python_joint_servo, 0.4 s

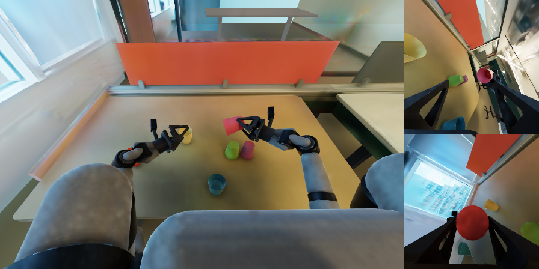R joints 10 16 12 -115 69 58 -22, 547 -107 252, 61 79 -5, 36 -33 -87, 60. L joints 17 13 18 -117 68 62 -24, 522 133 222, 65 -75 -6, -28 -32 90, 88. Torso joints 698. Base. Camera 64 61 683, 70 -1 -72, -1 -100 0
right.servo_j([0.180, 0.284, 0.210, -2.001, 1.210, 1.016, -0.391])
right.gripper.move(0.060)
left.servo_j([0.295, 0.235, 0.315, -2.041, 1.188, 1.075, -0.421])
left.gripper.move(0.088)
torso.move(0.698)
base.move(0.000, 0.000, 0.000)

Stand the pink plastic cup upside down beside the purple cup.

right.servo_j([0.109, 0.415, 0.236, -2.001, 1.132, 1.044, -0.419])
right.gripper.move(0.054)
left.servo_j([0.294, 0.358, 0.378, -2.070, 1.115, 1.076, -0.436])
left.gripper.move(0.090)
